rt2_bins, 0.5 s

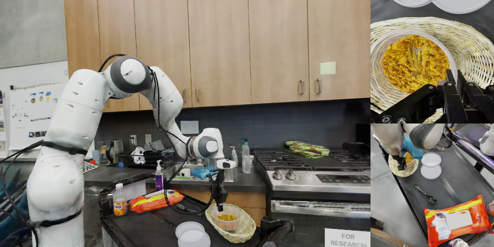R 516 -211 73, -11 -13 -99, 59 79 -17, 8. Camera -175 -549 467, 81 59 -3, 59 -81 -4

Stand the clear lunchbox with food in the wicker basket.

0 128 128 126 128 128 128 246
